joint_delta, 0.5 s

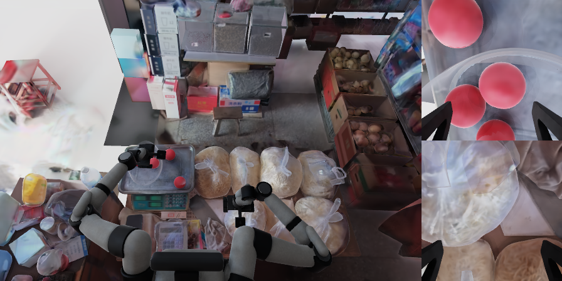R joints -3 74 -6 -142 -25 -51 -92, 307 -188 175, 2 -2 -100, -1 100 -2, 89. L joints -47 52 -46 -92 -11 15 -58, 563 242 193, 31 -19 -93, -94 5 -33, 73. Camera -122 -46 1345, 57 -1 -82, 1 -100 2

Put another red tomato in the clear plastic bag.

L393386454535434666359503
